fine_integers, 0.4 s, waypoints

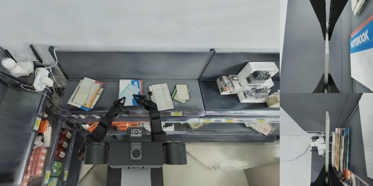R 463 14 132, 58 81 1, 0 1 -100, 3. L 440 90 132, 85 -52 -1, 0 1 -100, 3. Camera -149 4 1238, 50 -3 -87, -1 -100 3
46329,1434,13156,-15067,4832,-4862,335,43986,9015,13202,-8900,16107,-15931,325

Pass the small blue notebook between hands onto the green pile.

46261,1424,13000,-15109,4881,-4817,0,44031,9045,13164,-8842,16141,-15995,3026
